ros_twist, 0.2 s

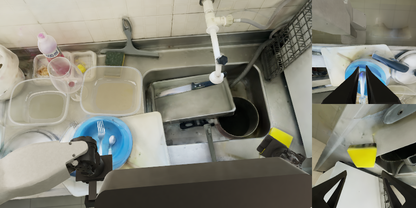R 253 -404 82, 35 -37 -86, 66 75 -6, 89. L 204 206 168, -21 -1 -98, -3 100 0, 16. Camera 155 38 1012, 30 -2 -95, -7 -100 0

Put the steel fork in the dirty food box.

right_twist: {linear: {x: 0.000, y: 0.000, z: 0.000}, angular: {x: 0.00, y: 0.00, z: 0.00}}
right_gripper: {position: 0.089}
left_twist: {linear: {x: 0.060, y: -0.020, z: 0.004}, angular: {x: 0.03, y: -0.18, z: 0.14}}
left_gripper: {position: 0.000}
